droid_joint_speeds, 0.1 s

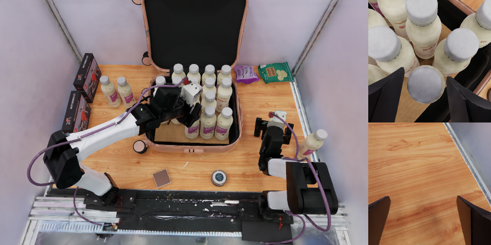R joints 4 77 13 49 23 -6, 339 -349 92, 92 -32 -24, -27 -94 20, 87. L joints -46 81 66 -13 0 1, 301 0 227, 61 -62 -49, -72 -70 0, 56. Camera -189 -25 961, 51 6 -86, 10 -100 -2

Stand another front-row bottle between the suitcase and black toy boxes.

[0.00, 0.00, 0.00, 0.00, 0.00, 0.00, 0.00, -0.01, 0.01, 0.01, 0.00, -0.01, 0.00, 0.34]
